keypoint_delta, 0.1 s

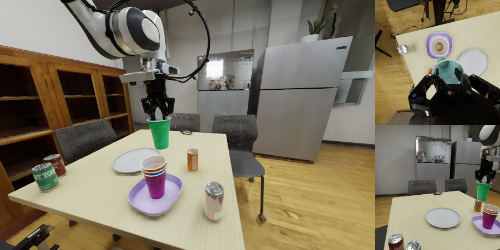R -114 113 454, 1 100 -2, -91 1 42, 54. Camera 388, -1 27 96, 100 3 0

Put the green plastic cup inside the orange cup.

R490480447497502502497499500
